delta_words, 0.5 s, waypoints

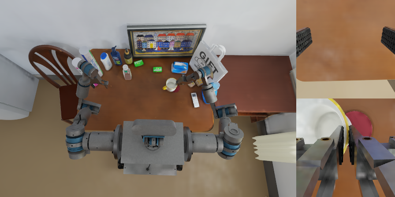R 235 1300 535, -21 96 21, 98 21 -1, 6. L -374 1182 459, 1 100 -1, 100 -1 -2, 92. Camera 1406, -1 95 30, 100 1 0

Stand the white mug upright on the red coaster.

R right 33 down 15 cw 1 close 6 L right 0
